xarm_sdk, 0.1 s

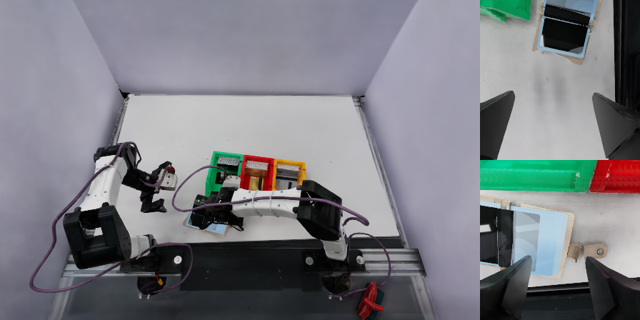R 142 58 56, 45 -2 -89, -12 -99 -4, 60. L 183 254 137, -3 -68 -74, -100 4 0, 90. Camera -169 17 957, 52 -1 -86, 0 -100 1
right.set_servo_cartesian([141.9, 58.2, 56.1, -177.6, -26.8, -7.8])
right.set_gripper_position(563)
left.set_servo_cartesian([182.8, 253.6, 136.8, 179.9, -42.7, -92.4])
left.set_gripper_position(836)

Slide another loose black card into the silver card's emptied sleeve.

right.set_servo_cartesian([146.9, 69.0, 70.0, -170.1, -35.5, 1.8])
right.set_gripper_position(521)
left.set_servo_cartesian([182.8, 253.6, 136.9, 179.9, -42.7, -92.4])
left.set_gripper_position(834)
